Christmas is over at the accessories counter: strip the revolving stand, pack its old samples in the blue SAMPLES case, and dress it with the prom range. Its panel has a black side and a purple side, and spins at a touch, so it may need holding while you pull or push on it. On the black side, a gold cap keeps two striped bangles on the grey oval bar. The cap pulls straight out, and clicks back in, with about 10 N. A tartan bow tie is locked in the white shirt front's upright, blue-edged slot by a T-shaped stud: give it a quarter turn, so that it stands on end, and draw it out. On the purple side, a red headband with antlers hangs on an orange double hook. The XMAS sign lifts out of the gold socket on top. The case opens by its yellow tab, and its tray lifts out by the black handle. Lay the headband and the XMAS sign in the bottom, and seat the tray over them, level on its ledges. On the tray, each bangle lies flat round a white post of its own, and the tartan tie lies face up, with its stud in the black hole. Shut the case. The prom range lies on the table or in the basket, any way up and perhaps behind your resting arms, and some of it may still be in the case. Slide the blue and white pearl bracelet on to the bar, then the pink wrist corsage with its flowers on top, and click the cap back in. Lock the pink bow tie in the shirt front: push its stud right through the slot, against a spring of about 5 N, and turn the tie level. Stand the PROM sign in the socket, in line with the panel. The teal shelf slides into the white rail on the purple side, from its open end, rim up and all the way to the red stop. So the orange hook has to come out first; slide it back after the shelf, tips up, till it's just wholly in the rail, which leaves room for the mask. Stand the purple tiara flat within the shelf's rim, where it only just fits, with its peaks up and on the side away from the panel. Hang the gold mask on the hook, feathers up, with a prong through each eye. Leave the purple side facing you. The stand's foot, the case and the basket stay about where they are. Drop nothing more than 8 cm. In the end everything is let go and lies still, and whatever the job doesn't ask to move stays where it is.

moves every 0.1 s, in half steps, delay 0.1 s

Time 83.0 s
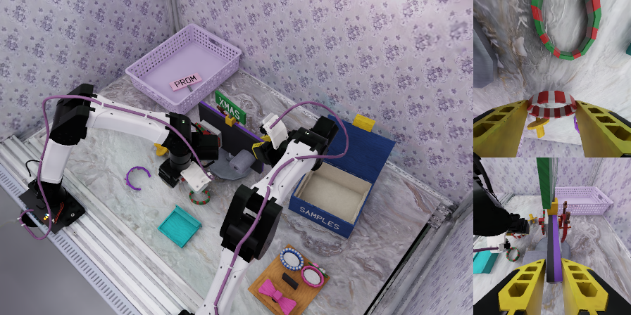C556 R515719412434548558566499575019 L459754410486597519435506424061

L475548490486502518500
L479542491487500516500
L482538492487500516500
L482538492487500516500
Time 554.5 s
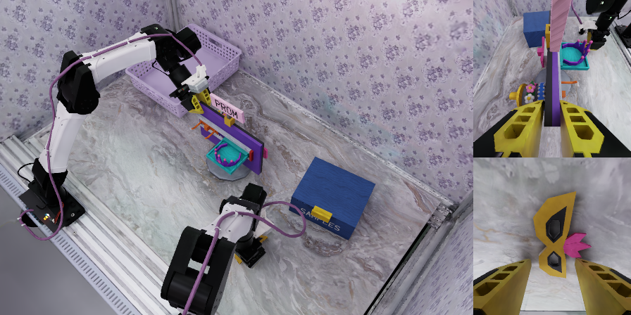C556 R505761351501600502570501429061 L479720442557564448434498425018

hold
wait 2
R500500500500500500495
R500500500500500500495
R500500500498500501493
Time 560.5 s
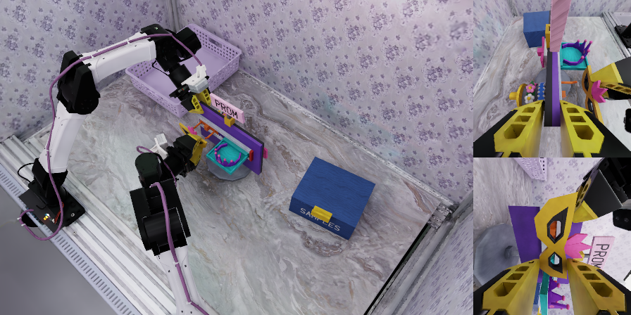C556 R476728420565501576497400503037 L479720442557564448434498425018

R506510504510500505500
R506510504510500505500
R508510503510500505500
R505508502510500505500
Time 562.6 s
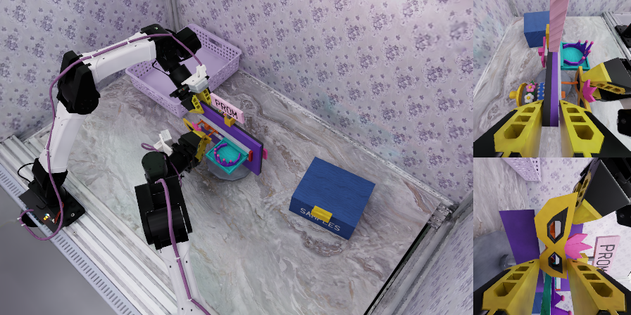C556 R479728424565497576500400496037 L479720442557564448434499425018

R508510505492500497500
R508510503492500497500
R508508503492500497500
R508508503492502497500
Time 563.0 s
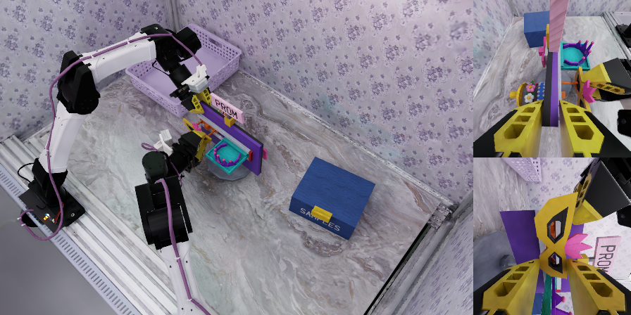C556 R479728424565497576500400496037 L479720442557564448434499425018

R503506501
R496504500
R493502498
R493500498
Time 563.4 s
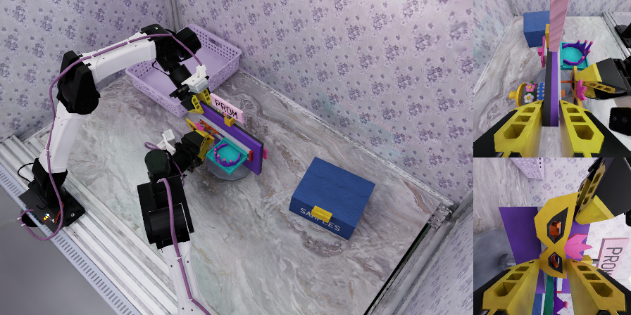C556 R481729425565499576499400499037 L479720442557564448434498425018

R495500498
R495500498
hold
R503500507
R506500515499500503500
R507502519
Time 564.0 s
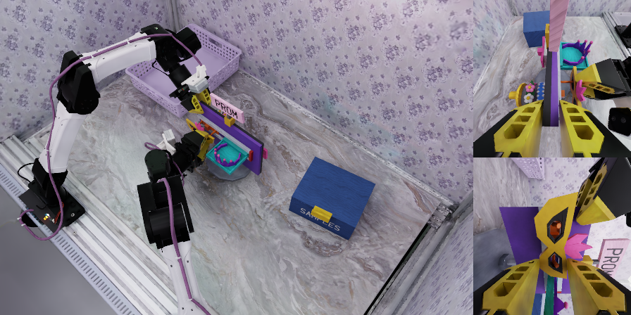C556 R480729425565499576499400500037 L479720442556564448434498425018

R508506514
R509508507
R508506505
R508504503501498504523
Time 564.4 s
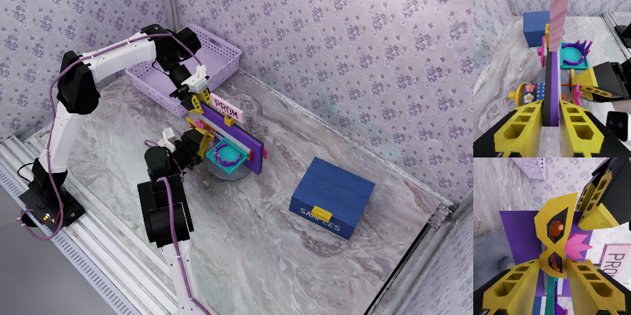C556 R480730427566500575498400501037 L479720442556564448434498425018

R506502504501498504523
R506502504501498504514
R508502503
R505502502
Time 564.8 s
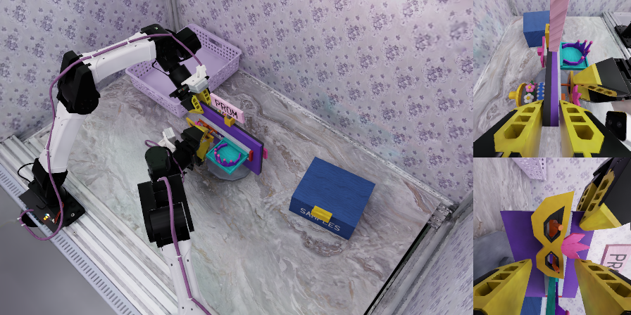C556 R481730427565500576499400501059 L479720442556564448434498425018

hold
hold
hold
hold
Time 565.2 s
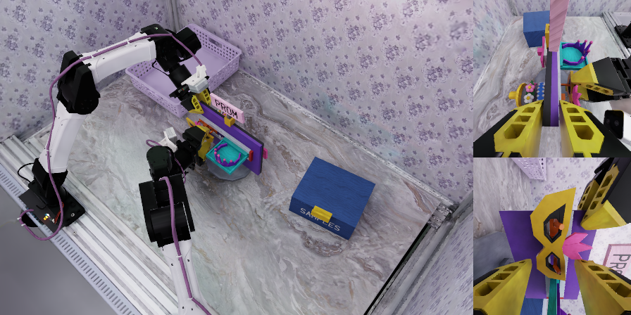C556 R481730428565500576500400501059 L479720442556564448434498425018

hold
R488494481502502499500
R479490461
R469490448
R464482439
R467460446510502503500
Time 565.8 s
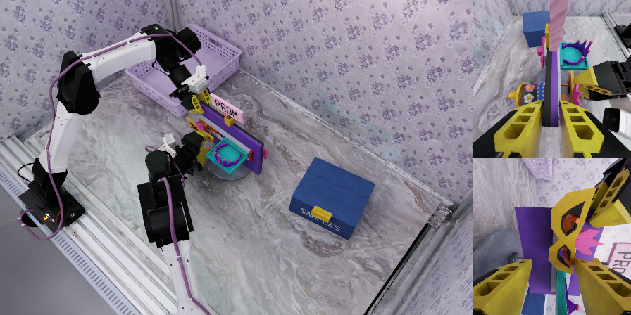C556 R479734424564503577499400505059 L479720442556564448434498425018

R476454454510502503500
R492450467512504504495
R499454475512506504495
R498460479512506504494
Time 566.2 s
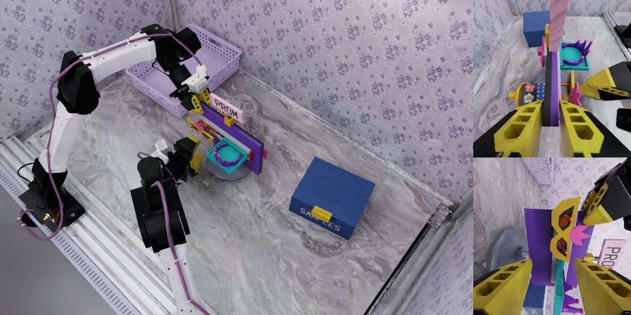C556 R475733420563503578498400505055 L479720442556564448434498425018

R499462481510506505494
R499462481510506505494
R499462481510506505494
R498468484510504503494
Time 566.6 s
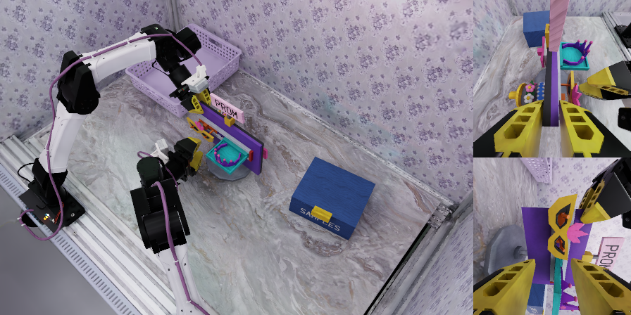C556 R475732419564503577499400504048 L479720442556564448434498425018

R498480490507502502494
R500494494503502501494
R501502497499500498494
R500502500499500498494
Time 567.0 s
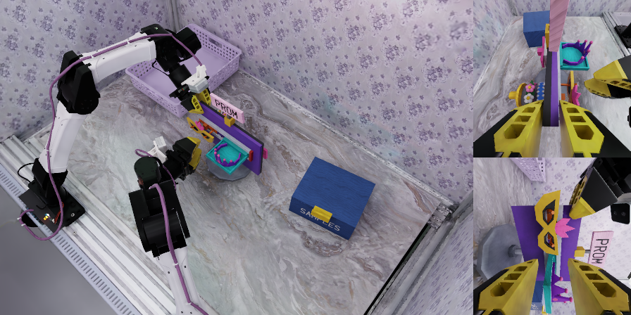C556 R475729418565500576500400500040 L479720442556564448434498425018

R498500501499500498494
R499500503499500498494
R499502503497498499494
R499502503497498499494
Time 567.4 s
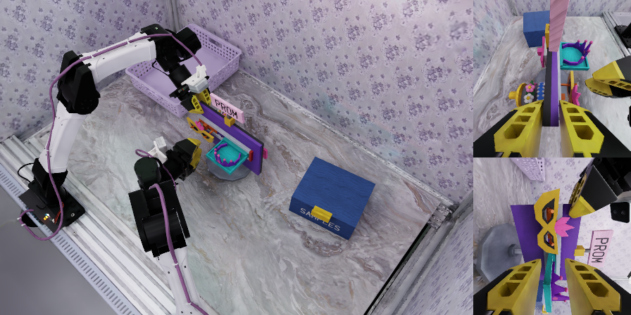C556 R475728417565500576501400500031 L479720442556564448434498425018

R499502503497498499494
R499502503497498499494
R499502503497498499494
R499502503497498499494
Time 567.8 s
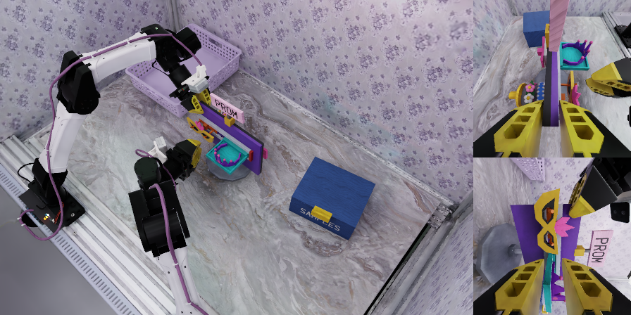C556 R475728417565500576500400500022 L479720442556564448434498425018

R499502503497498499494
R499502503497500499494
R500502500497500499494
R500502500499500498495
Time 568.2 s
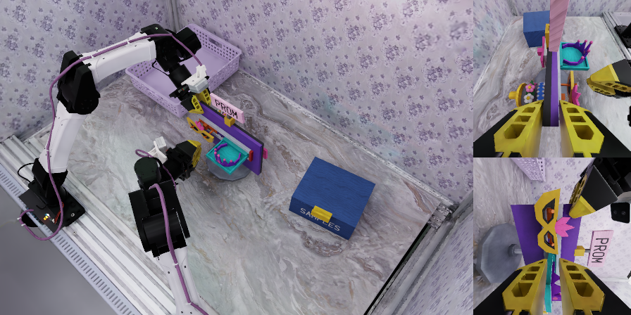C556 R475729417565500576500400500014 L479720442556564448434498425018

R500500500500500500495
R500500500500500500495
R500500500500500500495
hold
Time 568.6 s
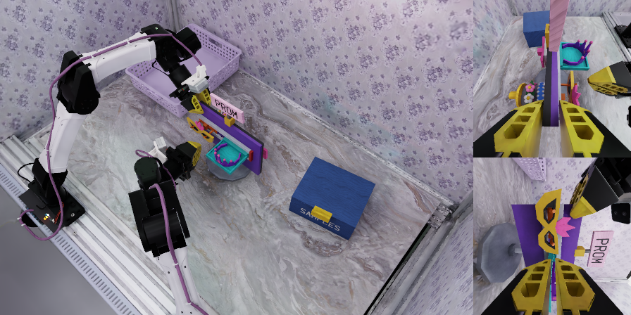C556 R475729417565500576500400501002 L479720442556564448434498425018

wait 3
R504500505
R510502509
R513502512
R513502517
R513504518
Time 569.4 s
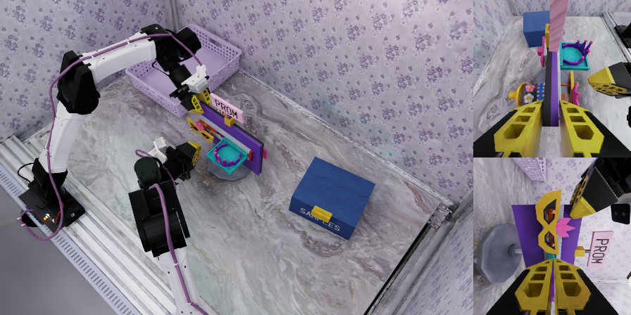C556 R475729418565500576500400501000 L479720442556564448434498425018

R517504521
R517504523
R516508524
R515512522
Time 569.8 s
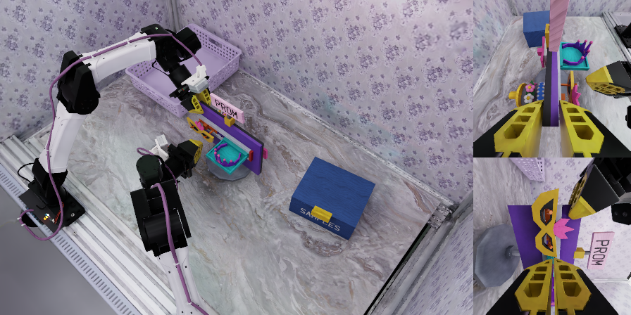C556 R477727419565500576500400500000 L479720442556564448434498425018

R515516522
R517520521
R517522523
R517526523
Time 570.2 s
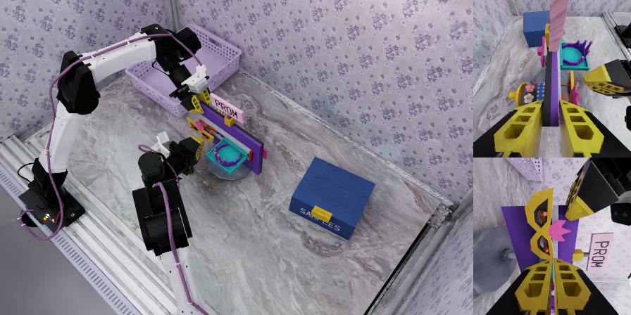C556 R478726421565499576500400499000 L479720442556564448434498425018

R516528524
R516532524
R516536524495500498500
R516538526493500498500
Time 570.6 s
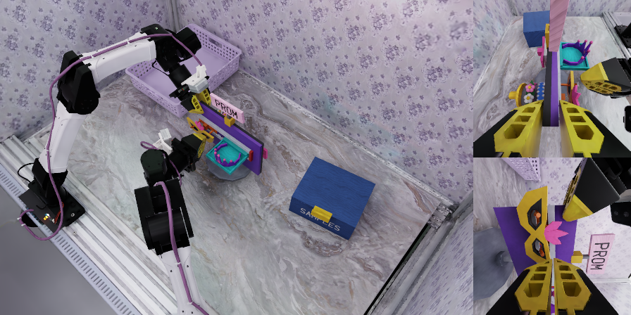C556 R479725423565499576501400498000 L479720442556564448434498425018

R518538525493500498500
R517536523
R517536523
R514538520
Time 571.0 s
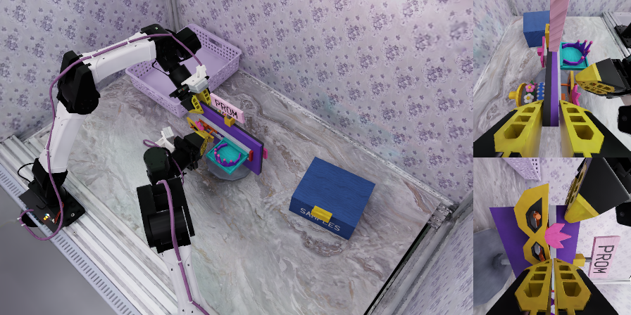C556 R481725424565499576501400498000 L479720442556564448434498425018

R511538517
R509536514
R511538513
R511536511493502498500
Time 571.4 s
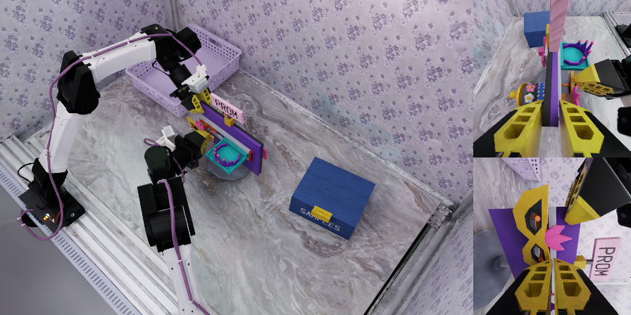C556 R481725425565498576501400497000 L480720442557564449434499425018

R511536506493502498500 L494500496
R510536505491502499500 L493502494
R512536504490502497500 L493502492
R512536504490502497500 L493502492
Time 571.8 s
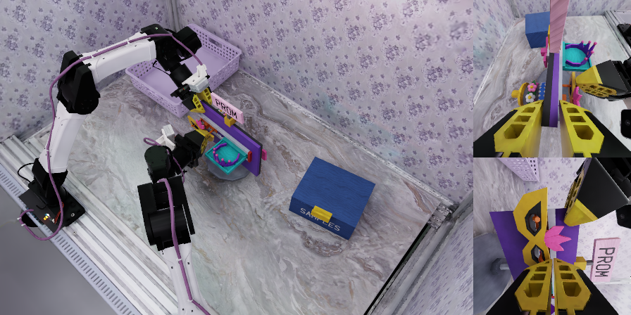C556 R481725426565498576501400496000 L480720443558564449434501425018

R512536504490502497500 L493502494
R512536504490502497500 L493502494
R512536504490502497500 L493502494
R512536504490502497500 L493502494
R512536504490502497500 L493502494
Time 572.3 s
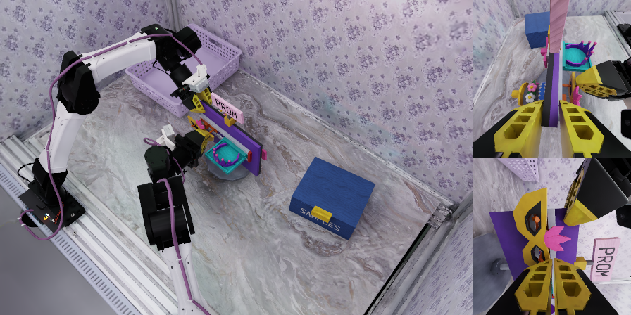C556 R481725426565497576501400496000 L480720443558564449434501425018

R512536504490502497500 L493502494
R512536504490502497500 L493502494
R512536504489502498500 L493502494
R505530502488502496500 L493502494
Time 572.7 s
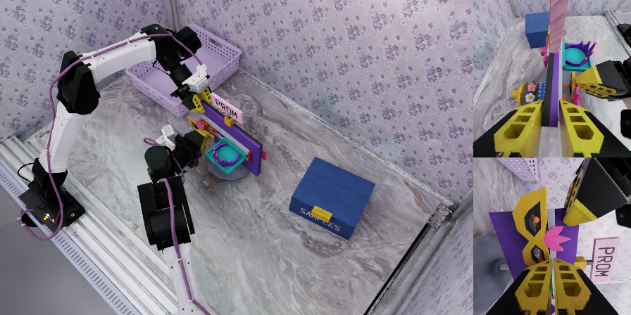C556 R481725426565497576501400495000 L480720443558564449434500425018

R499524498486502497500 L493502494
R497512497488502496500 L493502494
R495502493489502498500 L494502496
R489498487490502497500 L495502498
R483494483490502497500
R477496474491500499500
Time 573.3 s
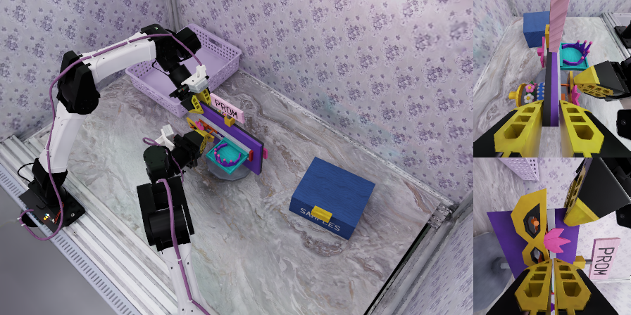C556 R480725426565498576501400496000 L479720442556564448434497425018

R475498467493502498500 L504500505
R469500465493500498500 L507500508507500495500
R469494465 L511500511508500493500
R484486470500504500500 L511500511508500493500
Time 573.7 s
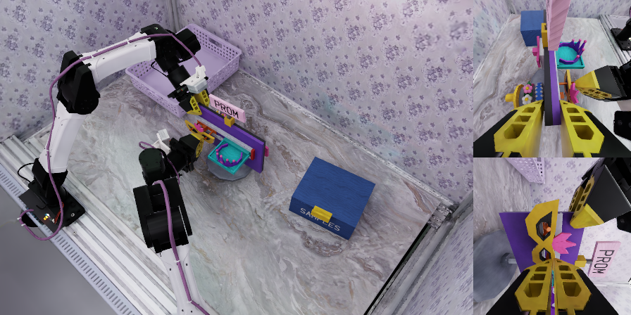C556 R476728424564501577499400501000 L478720441555564446434494425018

R496482474500506500500 L511500511508500493500
R486482490501508502500 L511498511508500493500
R471484507503506501500 L510494509508500493500
R451486523504506500500 L507494508506500493500
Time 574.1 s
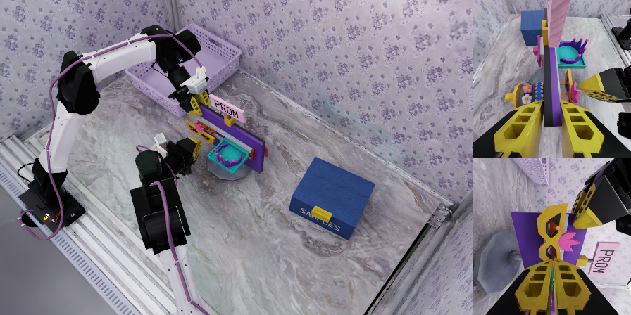C556 R475729423564502577498400504000 L478721441555564447434495425018

R437496537505504502500 L504494505505500496500
R436520539 L503494503
R439532536493504498500 L501492502
R449528528495504498500 L500494500
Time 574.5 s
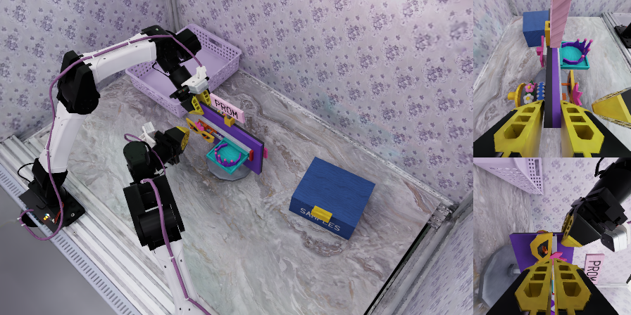C556 R465726430563500577500400499000 L479721442556564448434497425018

R457520523496506500500 L500494500
R466516517497506499500 L500494500
R472514515497506499500 L500494500
R477512513 L500494500
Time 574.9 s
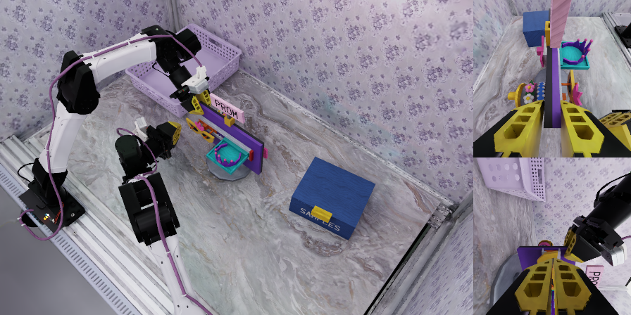C556 R459728436563500577500400499000 L479721442556564448434498425018

R481512512 L500494500
R485512506 L500494500
R489512498 L500494500
R491514493 L500496500
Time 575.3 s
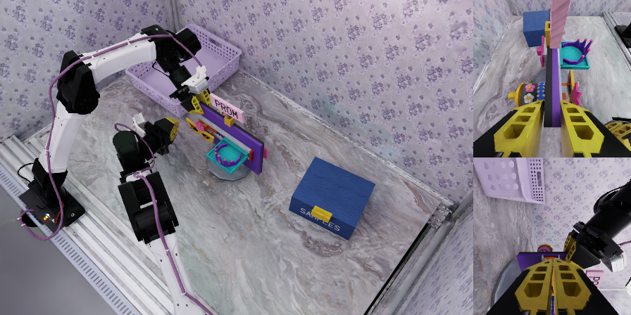C556 R458728439564500577501400499000 L479721442557564448434498425018

R490514491
R490514491
R491514493
R491512493
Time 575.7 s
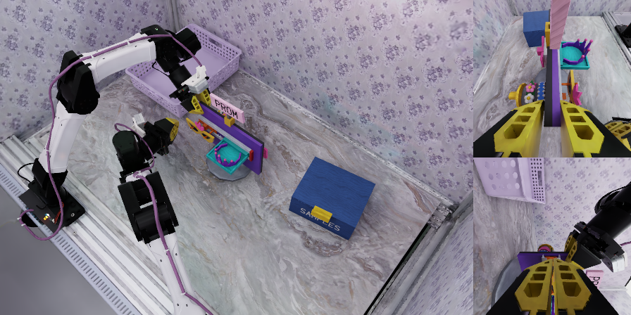C556 R458728439564500577500400500000 L479721442557564448434498425018

R494508496
hold
hold
hold
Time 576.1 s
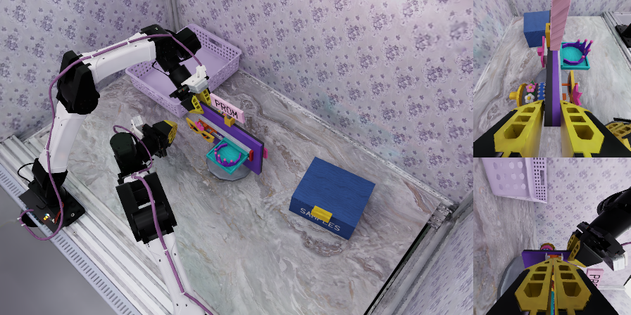C556 R457730438565501576500400501000 L479720442557564448434499425018

hold
hold
R511500511
R521500522
R530500529
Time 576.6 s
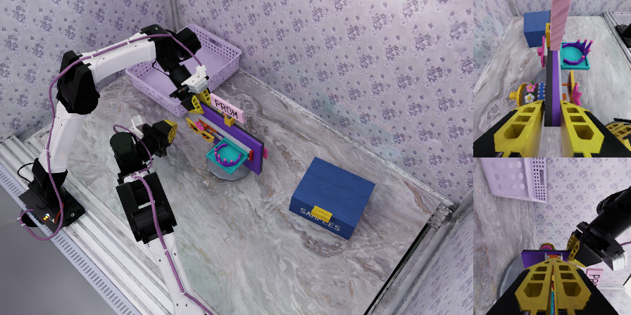C556 R456729438565500576500400501000 L479720442557564448434499425018

R536502531
R539502530
R537500529500498500500
R521502522
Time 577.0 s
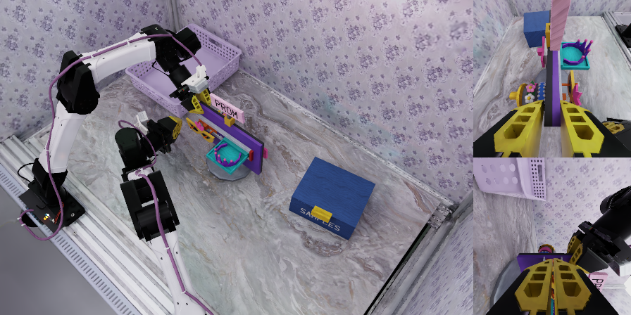C556 R461729441567500574500400500000 L479720442557564448434499425018

R510502515500494500500
R506504510500494500500
R506502510500494500500
R506502510
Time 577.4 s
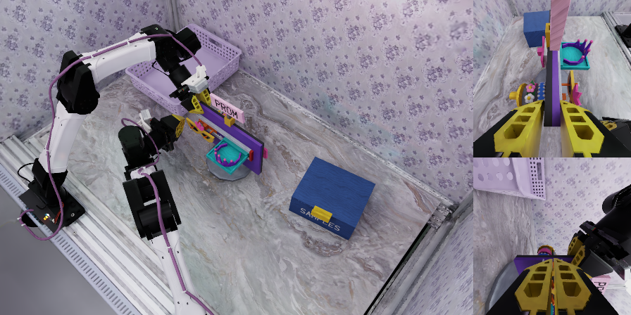C556 R462729442567500574500400500000 L479720442557564448434498425018

R506502510
R507502508
R507502506
R503502503
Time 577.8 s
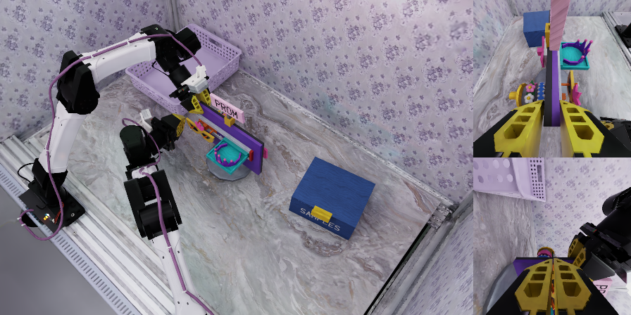C556 R462729443566500575500400500000 L479720442557564448434498425018

hold
hold
hold
hold
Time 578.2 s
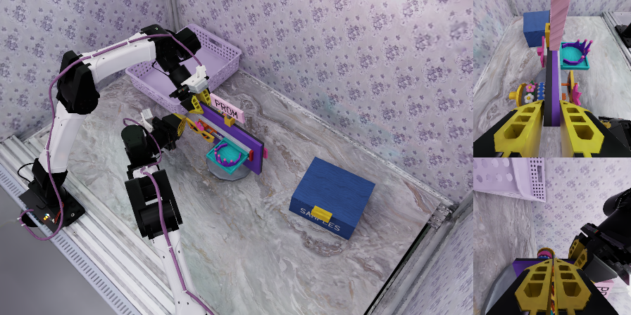C556 R463729444565500576500400500000 L479720442557564448434498425018

R500500496
R502500495
R505500492
R507500491
R508500488
R510498488
R512494487
R514488486
